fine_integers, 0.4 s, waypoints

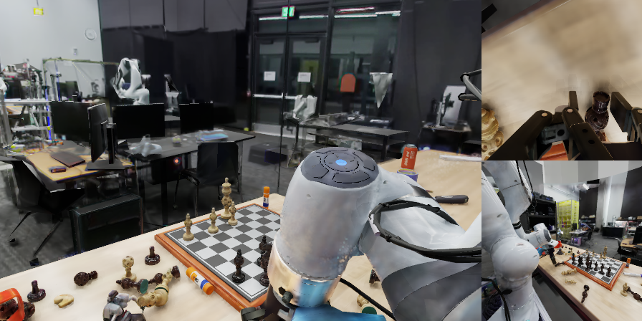R 300 152 20, 28 -15 -95, 46 89 0, 35. Camera 58 465 412, 72 -65 -24, -67 -74 3
30010,15162,1978,6769,27491,-1147,3493

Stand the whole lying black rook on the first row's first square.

30424,15807,1741,6855,27575,-1054,32
